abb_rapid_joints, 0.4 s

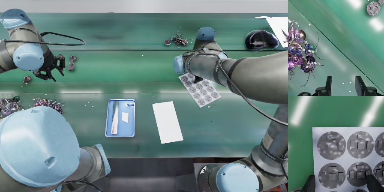R joints -73 -117 -109 -50 90 79, 555 -294 7, -10 -5 -99, -89 -45 11, 80. L joints -64 -86 -115 -70 90 -19, 445 388 190, 0 0 -100, 71 -71 0, 38. Camera -2 2 872, 45 -1 -89, -1 -100 1
T_ROB_R: MoveAbsJ [-73.3,-116.6,-108.5,-50.4,90.5,79.4], vmax, fine, tool0;
T_ROB_R: g_MoveTo 80.1;
T_ROB_L: MoveAbsJ [-64.1,-86.3,-115.5,-70.0,90.5,-19.4], vmax, fine, tool0;
T_ROB_L: g_MoveTo 38.3;

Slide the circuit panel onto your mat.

T_ROB_R: MoveAbsJ [-74.2,-113.9,-112.7,-48.7,90.3,78.4], vmax, fine, tool0;
T_ROB_R: g_MoveTo 79.6;
T_ROB_L: g_MoveTo 38.5;
